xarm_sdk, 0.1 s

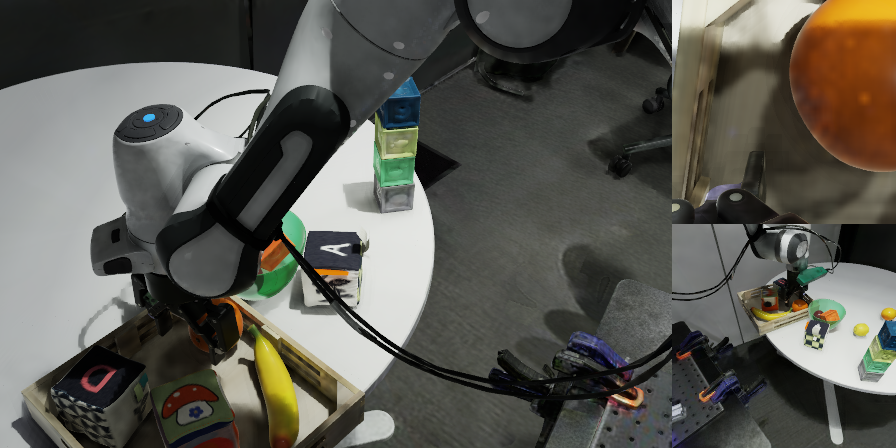R 640 74 39, 0 0 -100, -100 4 0, 85. Camera 149 545 830, 38 -64 -66, -86 -51 0
arm.set_servo_cartesian([639.8, 74.2, 39.0, 179.8, -0.1, -92.3])
arm.set_gripper_position(820)

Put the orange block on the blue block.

arm.set_servo_cartesian([633.0, 71.7, 65.9, 180.5, -1.0, -93.2])
arm.set_gripper_position(824)
